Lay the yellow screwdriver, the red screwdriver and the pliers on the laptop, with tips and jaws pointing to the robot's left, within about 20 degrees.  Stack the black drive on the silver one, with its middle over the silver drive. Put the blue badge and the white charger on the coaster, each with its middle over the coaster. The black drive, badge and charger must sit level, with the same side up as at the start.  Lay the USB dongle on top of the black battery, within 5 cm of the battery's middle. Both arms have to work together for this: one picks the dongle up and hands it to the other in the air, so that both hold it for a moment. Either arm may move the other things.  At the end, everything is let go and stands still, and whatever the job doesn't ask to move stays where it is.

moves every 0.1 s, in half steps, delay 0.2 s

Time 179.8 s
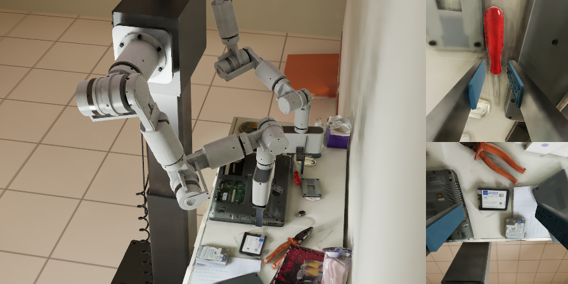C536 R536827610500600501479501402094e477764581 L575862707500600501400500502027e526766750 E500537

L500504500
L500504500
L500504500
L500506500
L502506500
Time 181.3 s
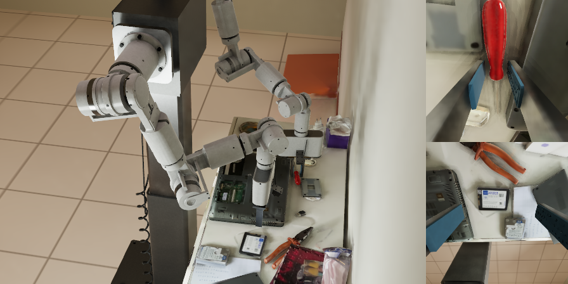C536 R536827610500600501479501402094e477764581 L575866707500600501400500502027e526765749 E500537

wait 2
L500500500500500498473
L500500500500500498473
L498500500500500500484
L500500500500500500485
L500500500500500500485
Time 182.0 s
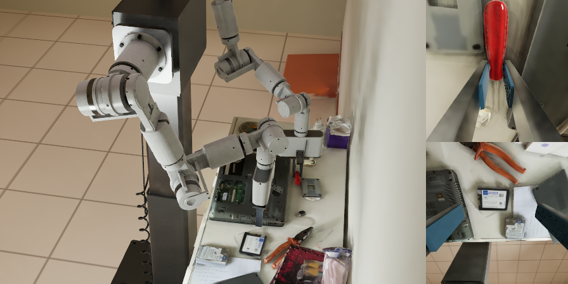C536 R536827610500600501479501402094e477764581 L575866706500600500400500502016e525766750 E500537

hold
L500464500
L500432500
L487424505
L472424510
L479458507
L495492503
hold
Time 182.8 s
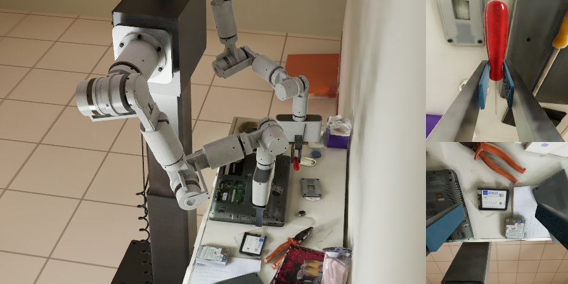C536 R536827610500600501479501402094e477764581 L572849707501600500400501502016e523767755 E500537

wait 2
L488498503
L477496505500502500490
L473498506500504500490
L473498506
L473498506500504502490
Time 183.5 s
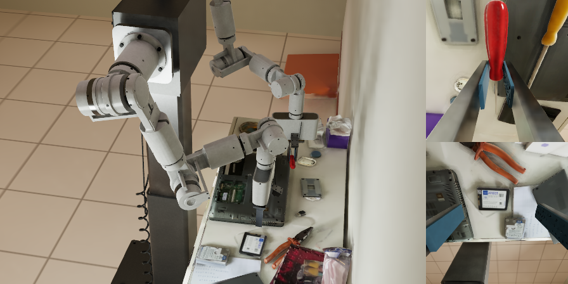C536 R536827610500600501479501402094e477764581 L568848708501600500400501504016e521768757 E500537

L473498506
L473498506500504500490
L473498508
L483498506
L482500504500502500490
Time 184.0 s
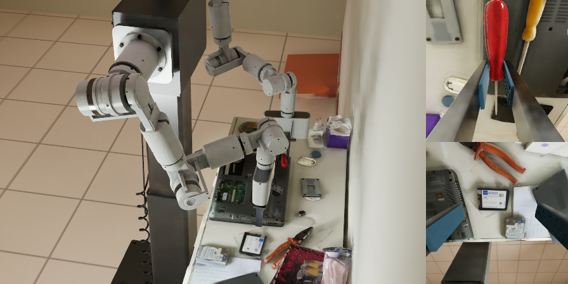C536 R536827610500600501479501402094e477764581 L561848710500600500400500507016e516770760 E500537

L475500506500504500490
L471502507
L473502506500504500490
L473502506
L473502508500504502490
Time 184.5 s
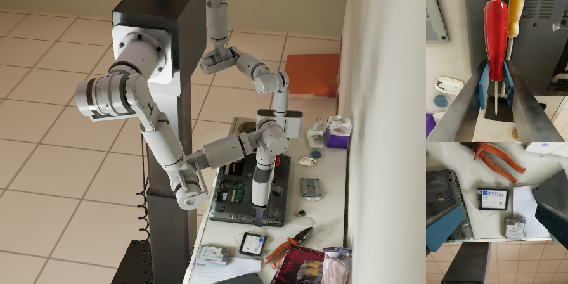C536 R536827610500600501479501402094e477764581 L555848711500600500400500509016e511771763 E500537

L473502508
L479500505500502500490
L482506504500504500490
L485512505
L487512505500504500490
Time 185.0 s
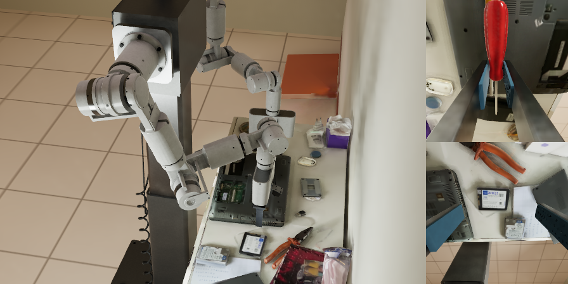C536 R536827610500600501479501402094e477764581 L549848713500600500401500512016e507772766 E500537

L486510503
L488510503
L490508502500502500490
L492506502
L495508503
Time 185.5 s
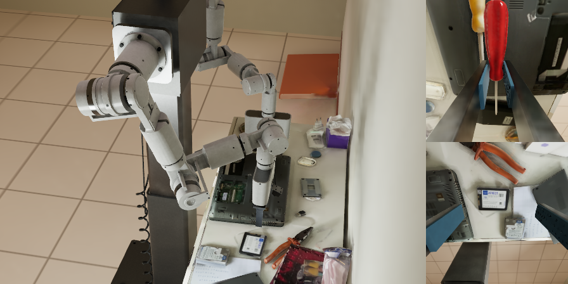C536 R536827610500600501479501402094e477764581 L545851714500600500401500515016e505772768 E500537

L496510501
L498508500
L498506500
L498506500
L498506500
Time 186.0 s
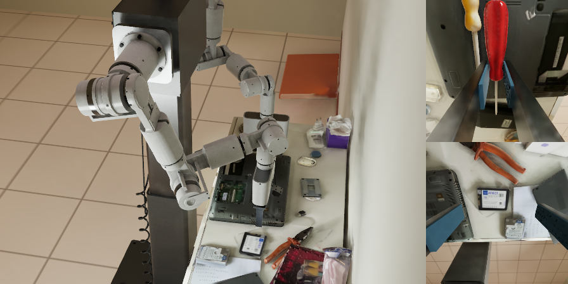C536 R536827610500600501479501402094e477764581 L545853714500600500401500515016e504772768 E500537

L498506500
L498506500
L500506500
L498504500
L498504500
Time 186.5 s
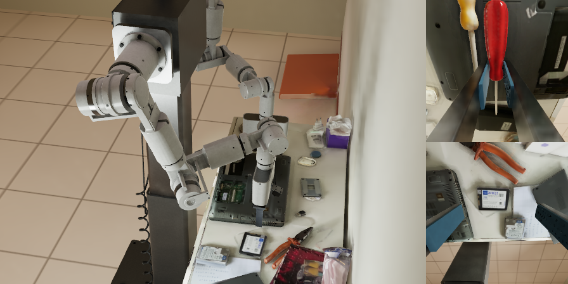C536 R536827610500600501479501402094e477764581 L544855714500600500401500515016e503773768 E500537

L498504500
L500504500
L500506500
L498506500
L498504500
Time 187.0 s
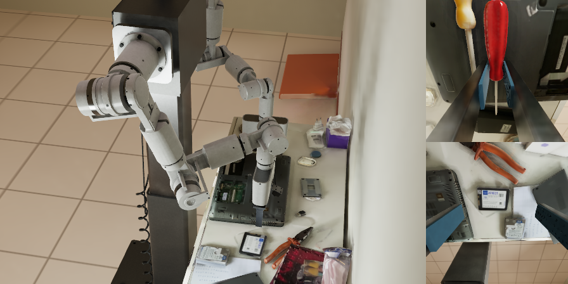C536 R536827610500600501479501402094e477764581 L544856714500600500401500515016e503773768 E500537

L498504500
hold
hold
hold
hold
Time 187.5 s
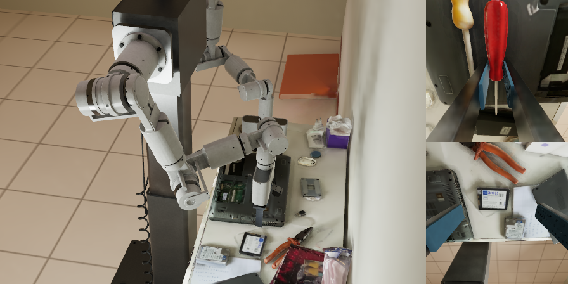C536 R536827610500600501479501402094e477764581 L544857714500600500401500515016e503773768 E500537

L500502500
L502504500502502500490
L500504500
hold
L500504500
L500504500
L500504500
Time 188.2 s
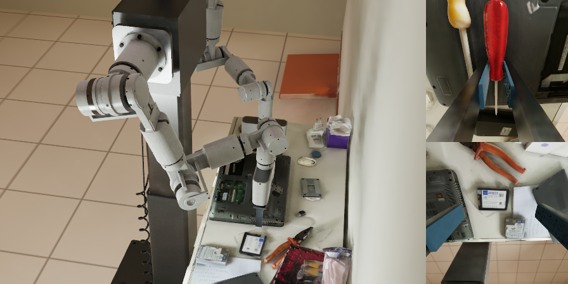C536 R536827610500600501479501402094e477764581 L543858714500600501401500516016e503773768 E500537

hold
L500502500
L500502500
L502502500
L500504500
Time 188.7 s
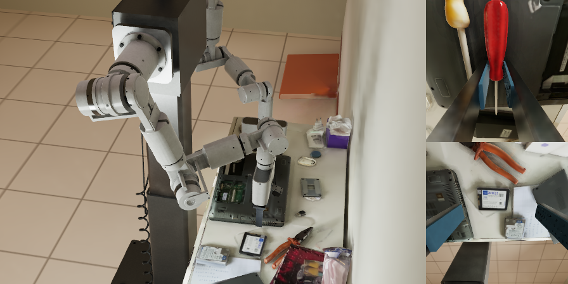C536 R536827610500600501479501402094e477764581 L543859714500600501401500516016e503773768 E500537

hold
L500502500
hold
hold
hold
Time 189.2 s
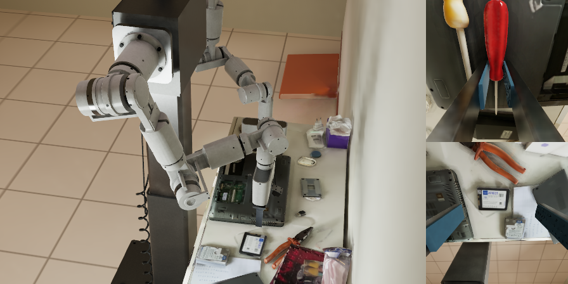C536 R536827610500600501479501402094e477764581 L543860714500600501401500517016e503773768 E500537

L500498500
L500496500
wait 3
L500500500500500500514
L500500500500500500511
L500498500500500500506
hold
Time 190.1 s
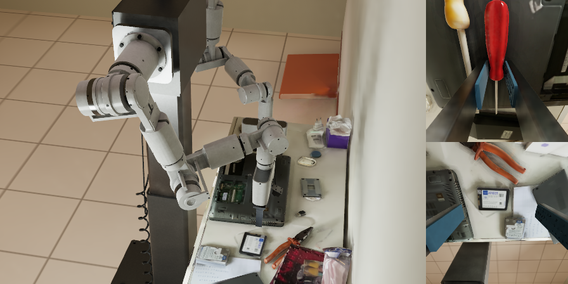C536 R536827610500600501479501402094e477764581 L543859714500600501401500516027e503773768 E500537

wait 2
L500464500
L500428500
L519422510500500500531
L539426520500500500531
L527460512500500500520
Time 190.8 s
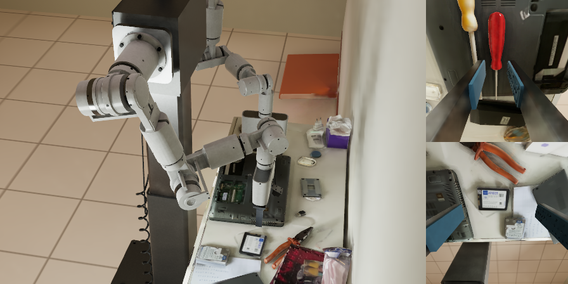C536 R536827610500600501479501402094e477764581 L544848715500600501401499516037e504772768 E500537

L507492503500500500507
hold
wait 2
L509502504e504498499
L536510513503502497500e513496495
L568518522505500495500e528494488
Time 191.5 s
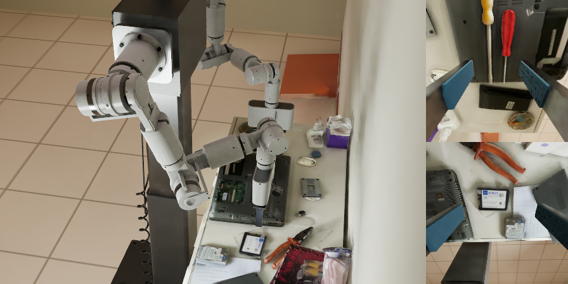C536 R536827610500600501479501402094e477764581 L549843717500600501401499516057e510771769 E500537

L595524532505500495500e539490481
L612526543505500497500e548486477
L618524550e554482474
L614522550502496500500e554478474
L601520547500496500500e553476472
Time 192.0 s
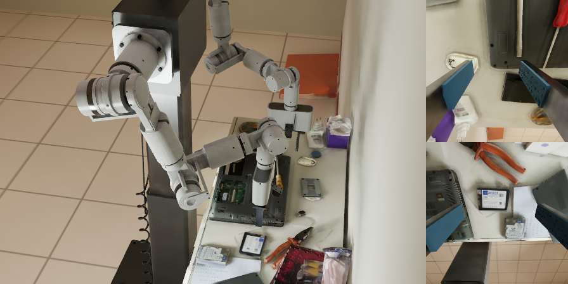C536 R536827610500600501479501402094e477764581 L574850728503600506402502517057e518768765 E500537

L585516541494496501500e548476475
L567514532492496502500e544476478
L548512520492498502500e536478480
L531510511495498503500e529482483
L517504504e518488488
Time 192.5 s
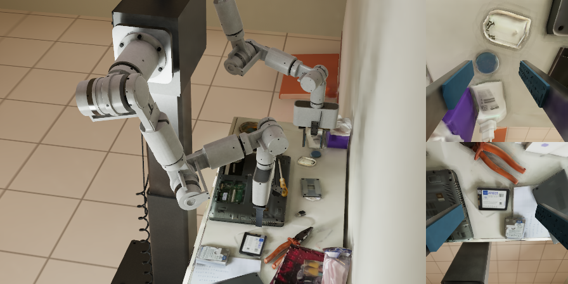C536 R536827610500600501479501402094e477764581 L595855738501600502401500515057e530762759 E500537

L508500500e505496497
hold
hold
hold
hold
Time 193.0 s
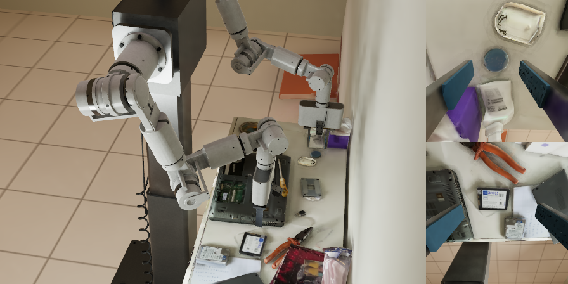C536 R536827610500600501479501402094e477764581 L597855739500600501401500514057e534760756 E500537

L500510502
L501522504498502500500
L501526506
L501522504
L500520500
L500518500
L500518500
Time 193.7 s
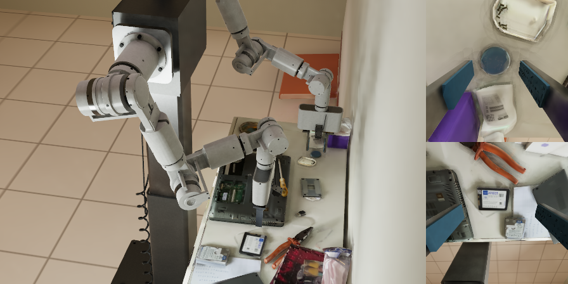C536 R536827610500600501479501402094e477764581 L597862740499600500401499515057e535759756 E500537

L502516500
L502514500
L502508498500500498460
L500502500500500498460
L500500500500500500460
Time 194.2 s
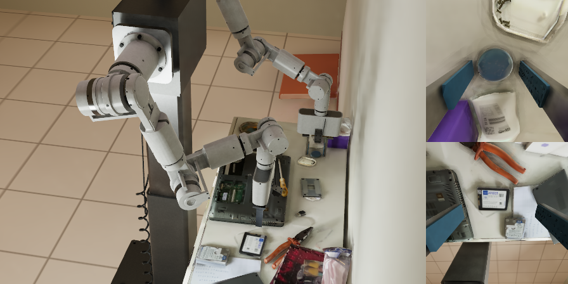C536 R536827610500600501479501402094e477764581 L597866740500600500401500515047e536758754 E500537

L500500500500500500460
L500498500500500500460
L500500500500500500460
L500460500
L500418500
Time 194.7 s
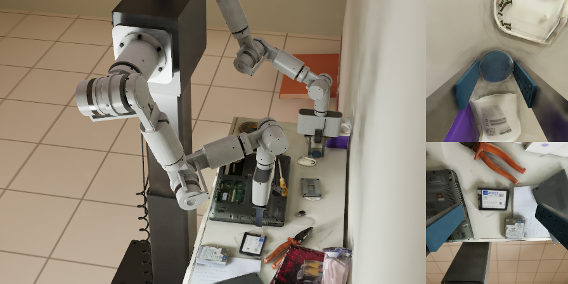C536 R536827610500600501479501402094e477764581 L597866739500600500401500515042e535759756 E500537

L478426513488508503490
L461442525477516505490
L473470518486508503490
L493494506
hold
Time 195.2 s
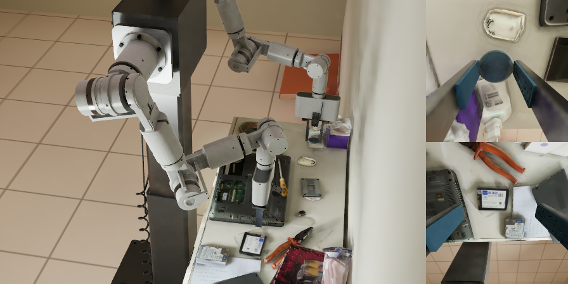C536 R536827610500600501479501402094e477764581 L593849743498599490402500522042e529762764 E500537

hold
hold
L496502499498502498490e491504498
L477508497493504497490e465520489
L451518503493504495490e427538477
L426526527494500493490e395548468
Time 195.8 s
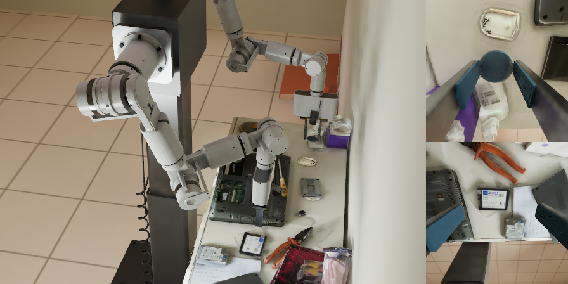C536 R536827610500600501479501402094e477764581 L591850742499599487403502523042e522765764 E500537

L397528562499496494490e371546463
L366528598507490496490e358536460
L341524624515488503490e359522458
L333514630518488508490e376508460
L350502610518488508490e401498469
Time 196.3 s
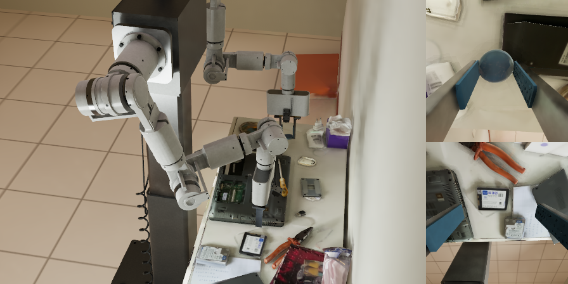C536 R535827609500600501478501402094e477764581 L561857762504599491402506520042e495774756 E500537

L402498567513492505490e438496481
L461500525505498503490e476498493
L493500504
hold
hold
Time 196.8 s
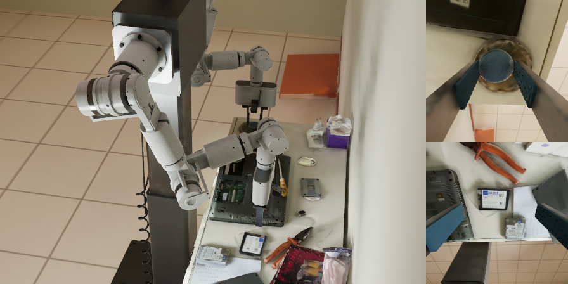C536 R536827610500600501479501402094e477764581 L539857778500600500401500515042e477774750 E500537

hold
L500512500
L500524500
L500526500
L500516500
L500512500
L500514500
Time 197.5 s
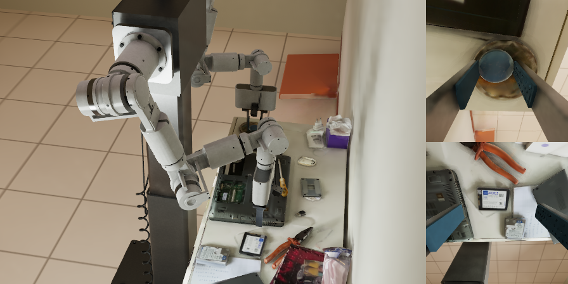C536 R536827610500600501479501402094e477764581 L539861778500600500401500515042e477774751 E500537

L500508500500498500514
L502502500500498500510e498500511
L502500500500500500507e498500511
hold
hold
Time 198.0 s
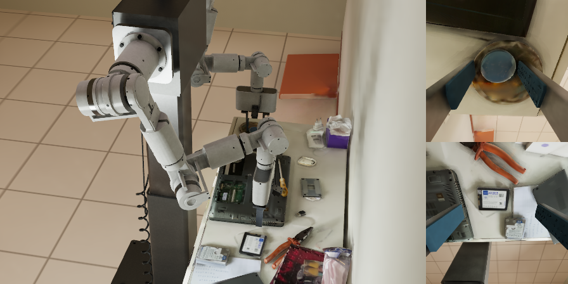C536 R536827610500600501479501402094e477764581 L539863778500600500401500514053e477774751 E500537

hold
L498460500
L498420500
L522424499499516496493
L547440498500530492493
L531468499501518494500
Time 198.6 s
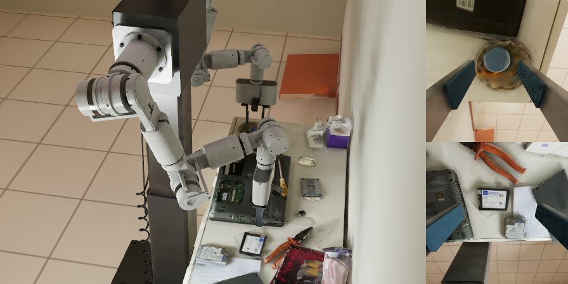C536 R536827610500600501479501402094e477764581 L541851778501600500402501519050e477774752 E500537

L506492501
hold
hold
hold
L518502496500506500500e514500507
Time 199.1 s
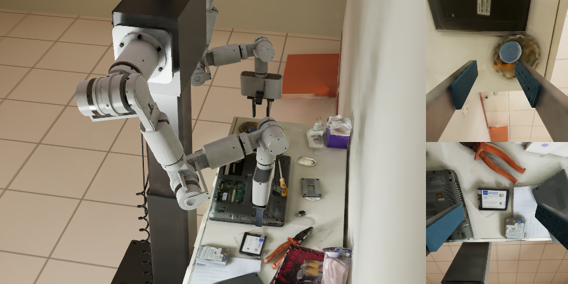C536 R536827610500600501479501402094e477764581 L545847777504600500404504527047e482774755 E500537

L567506487501524496500e543500519
L620506477504544491500e576498530
L655502478508558488500e603492541
L667494486514564489500e617482546
L662484499518562490500e617472546
L640478514521554491500e604464543
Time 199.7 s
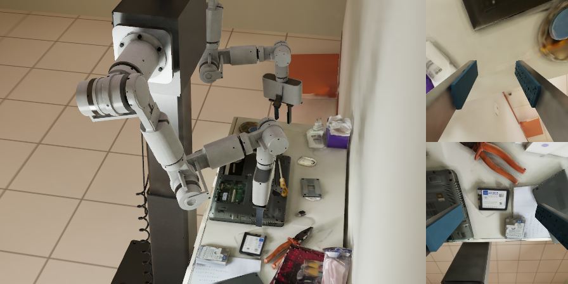C536 R536827610500600501479501402094e477764581 L576848773511599503425507566047e498772762 E500537

L607478521519542494500e579466534
L564484519512524497500e548476520
L524492507504508499500e518490508
L504498501
hold
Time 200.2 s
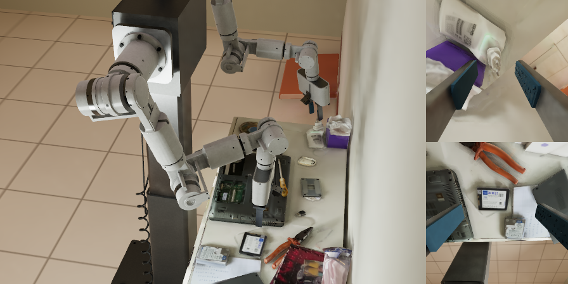C536 R535827609500600501478501402094e477764581 L601844776518598511450500587047e518766770 E500537

hold
hold
L504510501500496500491
L507522503500494498491
L507526503500494498495
L504522501
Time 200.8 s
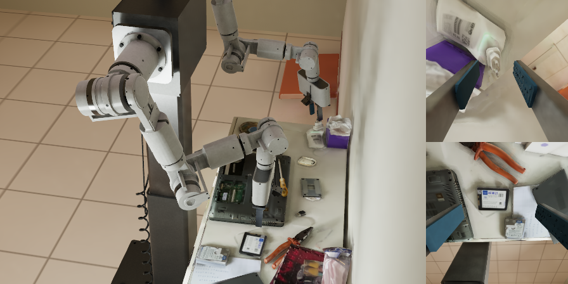C536 R535827609500600501478501402094e477764581 L601847776518598511449500586040e519766770 E500537

L504518501
L503518503
L505518503
L504516501
L502514502
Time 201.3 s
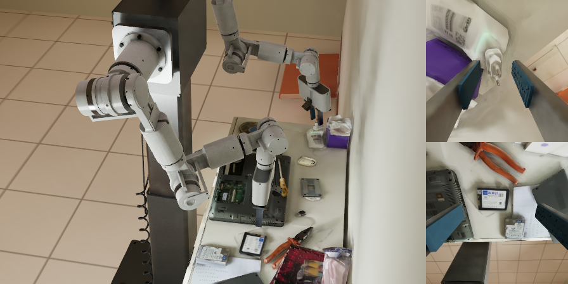C536 R535827609500600501478501402094e477764581 L602853777518598511448500585039e520765769 E500537

L500508500500500500462
L502502500500500500462
L502500500500500500473
L500500500500500500483
L500500500500500500483
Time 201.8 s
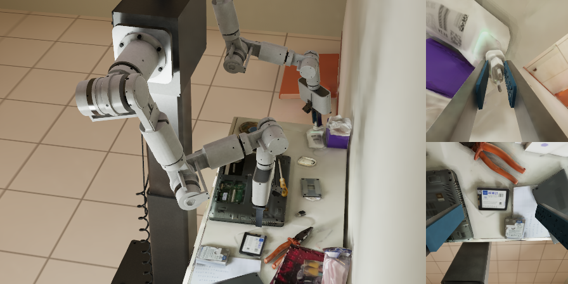C536 R535827609500600501478501402094e477764581 L603855777518598511448500585018e521765769 E500537

L500500500500500500483
L500458500
L498420500
L478426503498516500490
L456440506496532499490
L469470507498518498490
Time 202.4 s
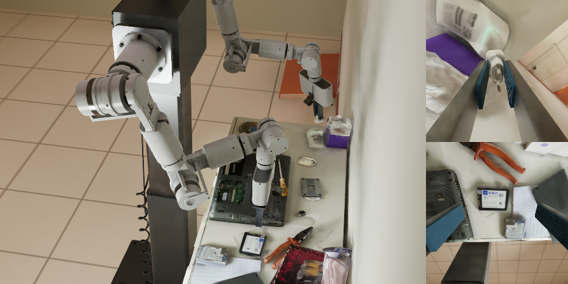C536 R535827609500600501478501402094e477764581 L602842776519598509453501588018e519765771 E500537

L491496504
hold
hold
hold
L480510494500498500490e483510487
